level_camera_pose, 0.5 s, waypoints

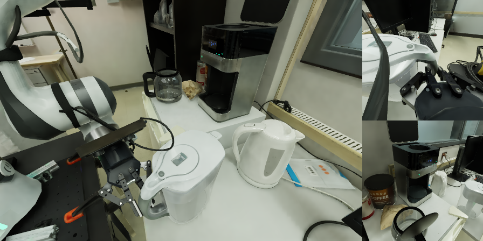R -93 366 149, 57 46 -68, -76 0 -65, 24. Camera 414, -1 61 79, 100 2 0
R477592287557546432424500435024

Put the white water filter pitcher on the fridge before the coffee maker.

R477576287554531422416513447000
